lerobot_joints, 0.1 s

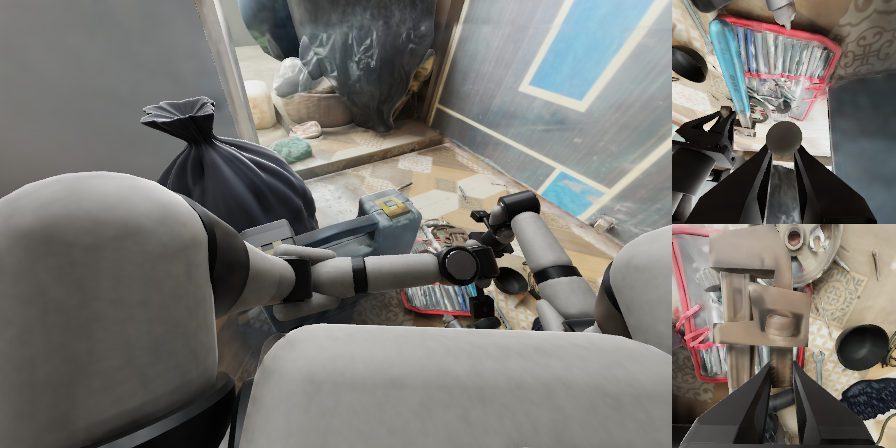R joints -6 31 4 -102 5 90 -27, 487 -359 148, 17 1 -99, 3 -100 0, 22. L joints -26 -4 -78 -96 -91 3 -88, 389 -232 225, 47 -9 -88, -10 98 -16, 21. Torso joints 11. Base. Camera 60 60 733, 69 2 -73, 3 -100 0
{"right_j1.pos": -6.4, "right_j2.pos": 30.8, "right_j3.pos": 3.8, "right_j4.pos": -101.7, "right_j5.pos": 4.6, "right_j6.pos": 89.6, "right_j7.pos": -27.4, "right_grip.pos": 25, "left_j1.pos": -26.0, "left_j2.pos": -4.0, "left_j3.pos": -78.1, "left_j4.pos": -95.7, "left_j5.pos": -91.5, "left_j6.pos": 2.8, "left_j7.pos": -87.7, "left_grip.pos": 23, "t1.pos": 10.5, "forward.pos": 0.0, "left.pos": 0.0, "turn_left.pos": 0.0}

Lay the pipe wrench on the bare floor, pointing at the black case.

{"right_j1.pos": -6.3, "right_j2.pos": 30.8, "right_j3.pos": 3.8, "right_j4.pos": -101.7, "right_j5.pos": 4.6, "right_j6.pos": 89.6, "right_j7.pos": -27.4, "right_grip.pos": 0, "left_j1.pos": -26.0, "left_j2.pos": -4.0, "left_j3.pos": -78.1, "left_j4.pos": -95.7, "left_j5.pos": -91.5, "left_j6.pos": 2.8, "left_j7.pos": -87.7, "left_grip.pos": 0, "t1.pos": 10.5, "forward.pos": -9.9, "left.pos": -0.3, "turn_left.pos": 0.0}
